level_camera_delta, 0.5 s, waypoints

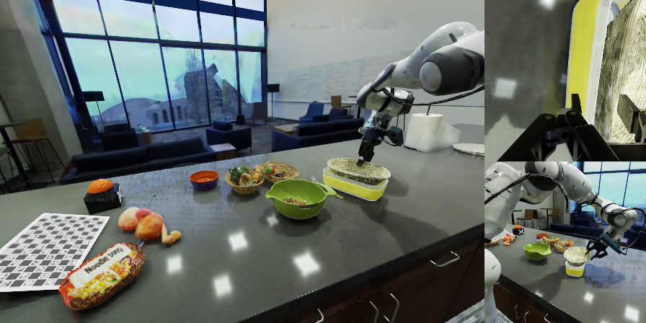R 509 339 798, -46 81 -37, -61 -59 -53, 44. Camera 430, -2 34 94, 100 6 0

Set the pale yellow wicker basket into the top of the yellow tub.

R535422525499502500505
